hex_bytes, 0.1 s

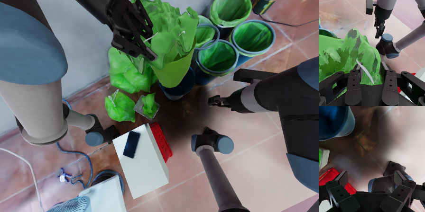R 226 407 54, 0 100 0, 98 0 -22, 85. L -40 215 188, 63 71 -31, -26 -18 -95, 33. Camera 895, -11 98 14, 99 11 0

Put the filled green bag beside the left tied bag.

8008008008008008000047178E57157C87D584EFF0
